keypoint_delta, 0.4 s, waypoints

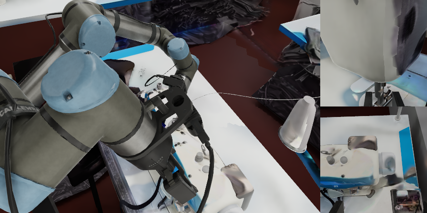R 39 497 329, 45 87 19, 39 0 -92, 88. L 1 896 803, -42 30 -86, -90 -1 44, 26. Camera 921, 0 70 71, 100 0 0

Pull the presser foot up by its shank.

L496501492497499501505499497
